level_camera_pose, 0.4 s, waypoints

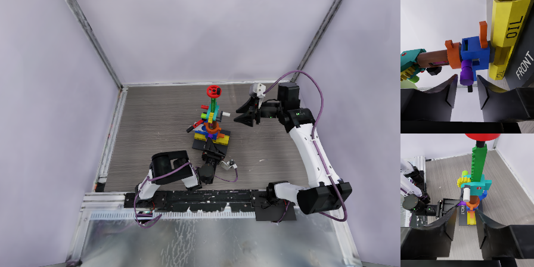R 131 628 432, -94 25 24, 25 -1 97, 39. L 19 838 417, 27 0 96, -15 99 4, 41. Camera 956, -3 87 49, 100 3 0
R533657358406525524525499597039 L505709354527500596485599504041

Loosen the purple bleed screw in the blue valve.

R533657358406525524524499597040 L504709355527500596485599504000
